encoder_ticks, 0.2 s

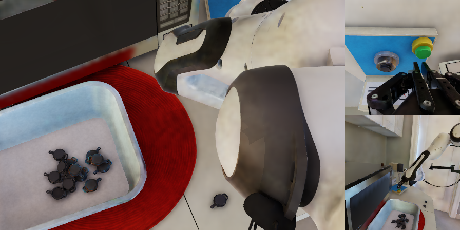R joints -22 61 9 -94 16 190 -27, 745 -217 72, 55 -11 -83, 20 98 0, 12. Camera 162 90 954, 45 -14 -88, -31 -95 0
1801,2743,2148,984,2230,4205,1745,12

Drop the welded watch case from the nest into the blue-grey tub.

1741,2711,2187,910,2219,4282,1737,33
